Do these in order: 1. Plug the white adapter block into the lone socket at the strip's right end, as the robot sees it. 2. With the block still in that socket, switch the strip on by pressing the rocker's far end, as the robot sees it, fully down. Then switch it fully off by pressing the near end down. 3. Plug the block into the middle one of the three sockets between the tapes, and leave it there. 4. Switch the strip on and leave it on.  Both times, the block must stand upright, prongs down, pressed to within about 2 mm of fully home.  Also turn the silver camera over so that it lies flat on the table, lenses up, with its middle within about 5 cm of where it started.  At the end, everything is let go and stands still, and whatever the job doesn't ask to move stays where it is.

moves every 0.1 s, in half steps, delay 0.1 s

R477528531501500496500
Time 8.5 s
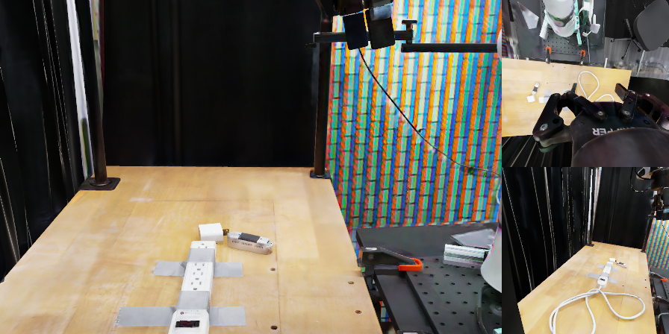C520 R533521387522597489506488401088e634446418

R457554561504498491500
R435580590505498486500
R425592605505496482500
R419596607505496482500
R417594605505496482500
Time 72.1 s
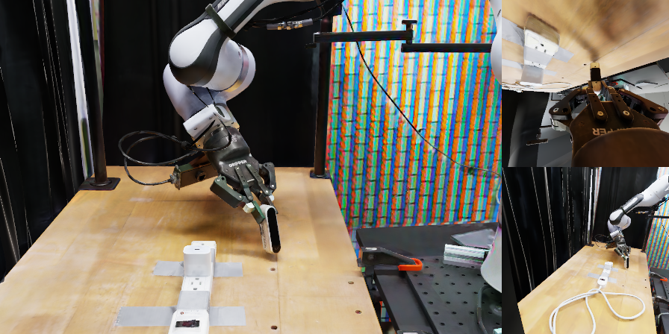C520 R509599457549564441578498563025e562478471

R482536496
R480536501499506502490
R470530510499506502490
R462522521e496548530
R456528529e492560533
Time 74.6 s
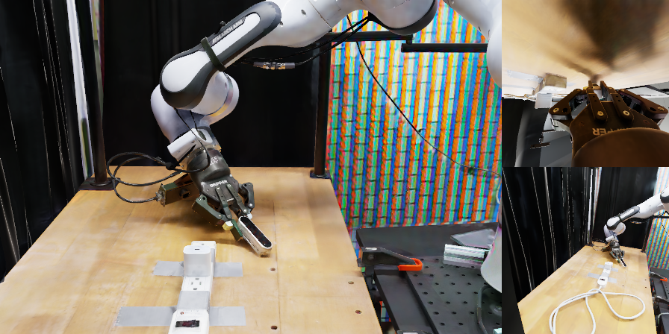C520 R499614469548564440578499562025e560502482

R491512496
R492506500
R494500500
R494498502
R496498501
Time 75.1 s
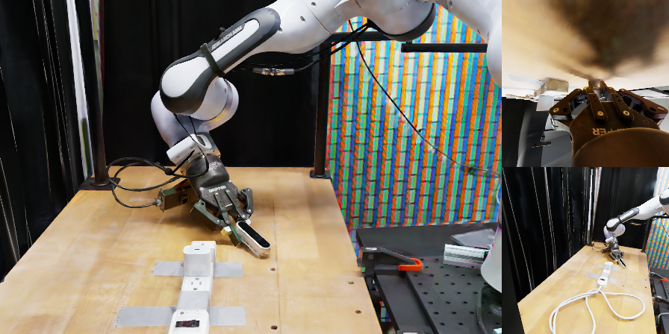C520 R498616468547564439579500561024e560504483

hold
hold
hold
hold
R501494502502500499516
R501490502502500499516
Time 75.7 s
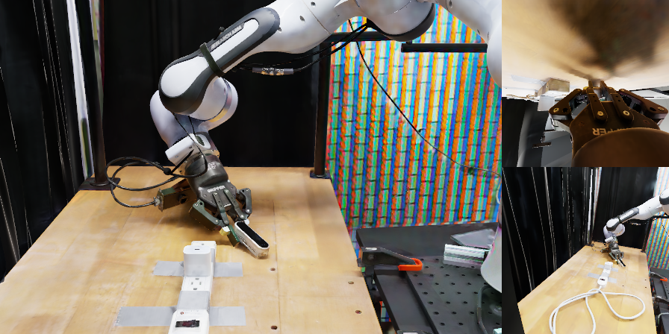C520 R497616468547564439579500561024e560504483

R501488502500500500528
R505486503499500498521
R504476507499500498512
R501464512
R495442520e509488502
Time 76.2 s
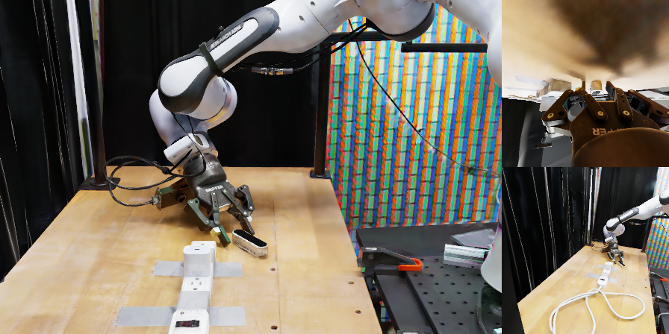C520 R496616469546565439579501561052e559504482

R492420525e506484500
R492390531
R491370536497498495500
R494358533497498495500
R497352526497498495500
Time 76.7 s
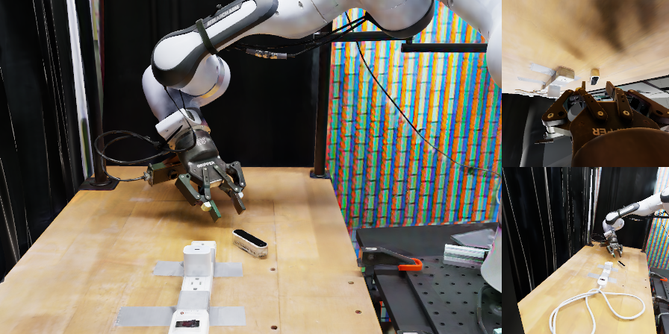C520 R491603474545566440579501561052e560502482

R503388512497500495500
R511426501495500495500
R515458494492500494500
R518474489490500494500
R518478489490502494500
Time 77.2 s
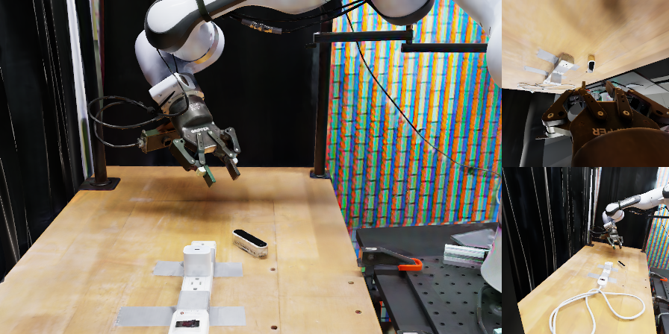C520 R490590478546567442579499562052e560497480

R516478490490502494500
R512482492493502496500
R508486498
R504492501
R502494501
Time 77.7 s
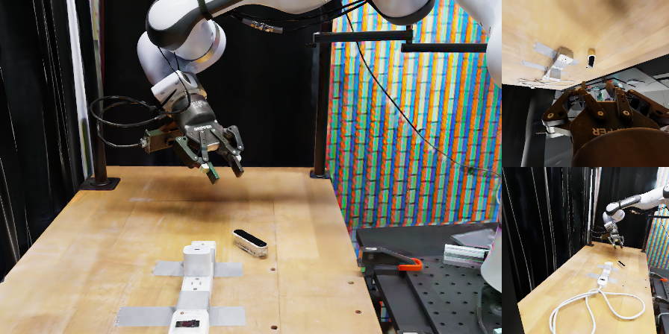C520 R491588476547564439579500561052e560496480

hold
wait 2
R498486499508498506500
R493474498515498510500
R490464494521498515500
R492458492523498517500
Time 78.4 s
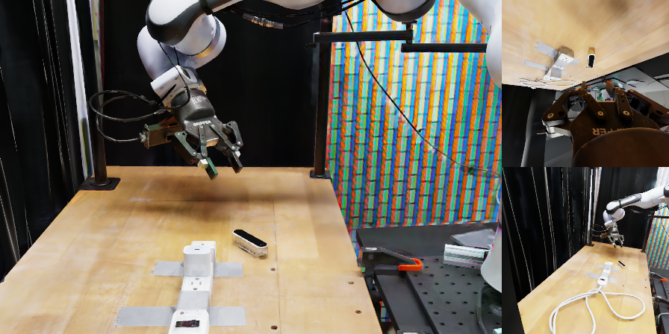C520 R490584477545567441579500561052e562493479

R497458490526500518500
R501462489526500518500
R508478490518500514500
R514494490512498507500
R514506492507498504500
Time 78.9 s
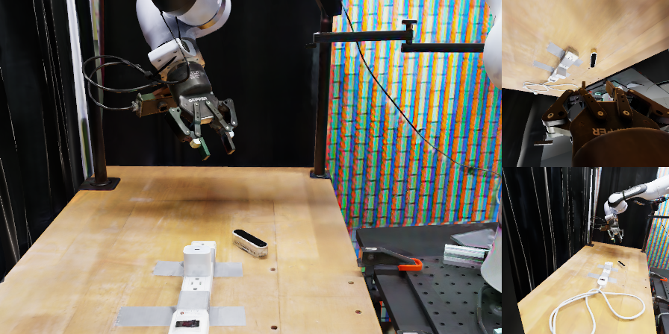C520 R487576476539577449579500561052e566482477

R508514492
R504514493
R503512495
R503508497
hold
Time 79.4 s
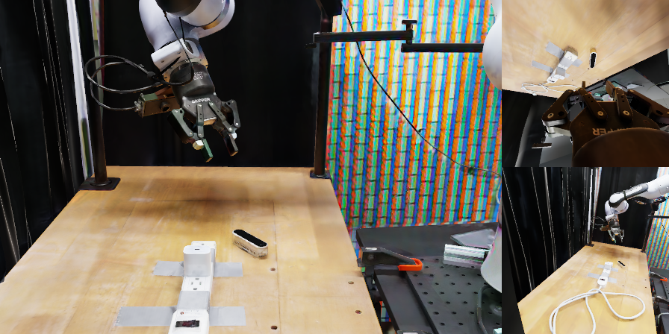C520 R488577475538578450579501561052e568480476

hold
hold
hold
hold
hold
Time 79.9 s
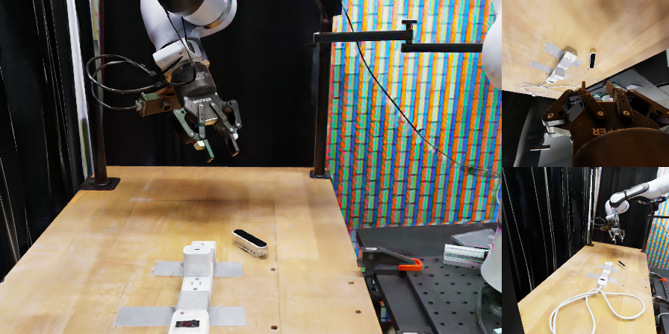C520 R489577475538579451579500562052e569479476

hold
hold
hold
hold
hold
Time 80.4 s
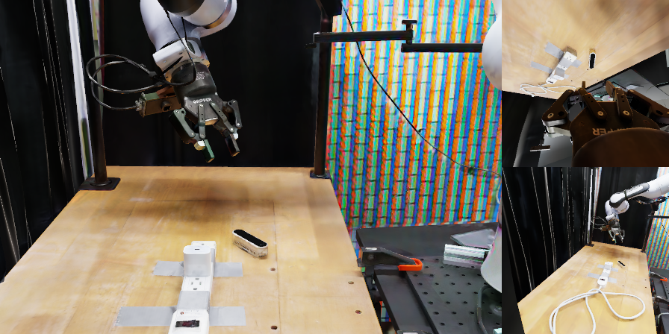C520 R489577475538579452579500562052e569479476

hold
hold
hold
hold
hold
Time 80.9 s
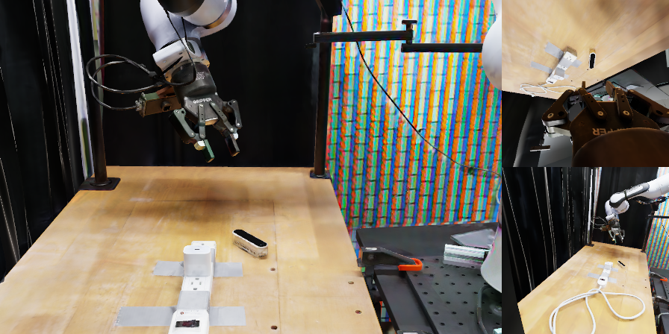C520 R489577475538579452579500562052e569479476

hold
hold
hold
hold
hold
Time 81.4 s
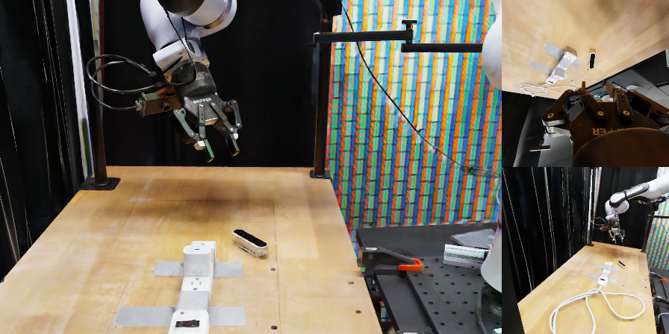C520 R489578475538579452579500562052e569479476

done
